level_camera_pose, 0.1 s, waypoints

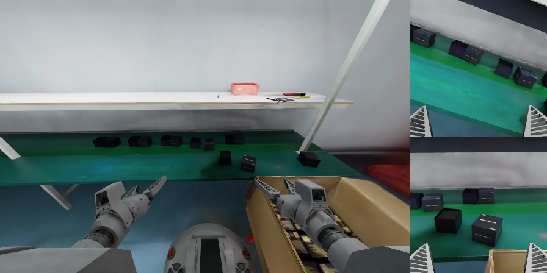R 286 417 336, 0 36 93, 100 0 0, 119. L -234 422 331, 0 37 93, 94 -32 13, 119. Base. Camera 636, 0 50 87, 100 0 0
R572604334500536593600500500119 L441605333500537593594468513119 B500500500

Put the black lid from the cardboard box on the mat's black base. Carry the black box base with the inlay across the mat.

B505500500
